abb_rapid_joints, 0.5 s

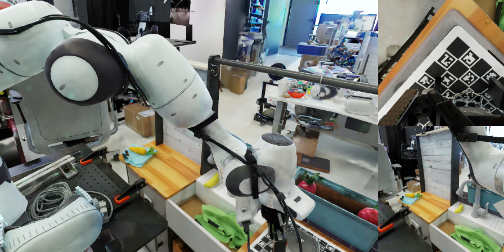R joints -41 67 1 -76 -8 151 15, 563 -478 57, 6 -12 -99, 75 66 -3, 60. Camera 83 -651 663, 59 67 -45, 75 -66 0
MoveAbsJ [-40.7,66.5,0.9,-76.3,-7.7,150.8,14.9], vmax, fine, tool0;
g_MoveTo 59.8;

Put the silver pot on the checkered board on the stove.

MoveAbsJ [-40.2,65.8,0.5,-77.0,-7.9,151.4,15.5], vmax, fine, tool0;
g_MoveTo 59.7;
